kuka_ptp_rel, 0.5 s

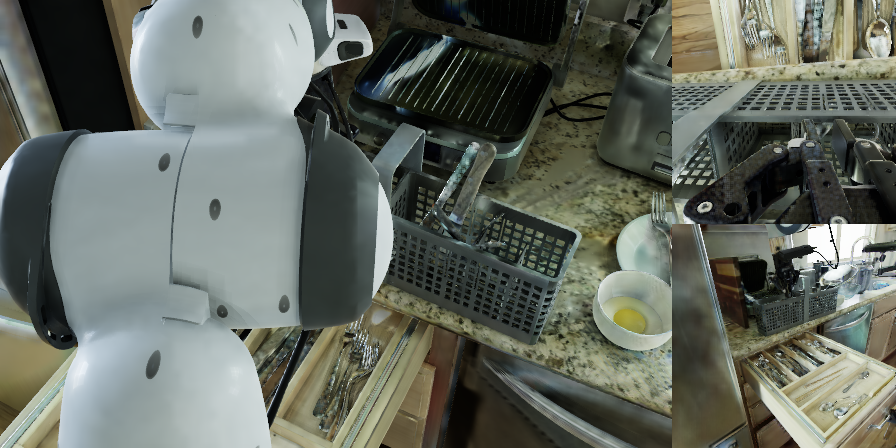R joints 9 21 2 -96 -9 114 33, 639 97 165, -5 -13 -99, 32 94 -14, 18. Camera -69 -119 871, 65 18 -74, 26 -97 0

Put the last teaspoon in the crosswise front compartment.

PTP_REL {A1 0.04, A2 0.00, A3 -0.12, A4 -0.05, A5 0.24, A6 0.14, A7 -0.11}
GRIP(0.1)
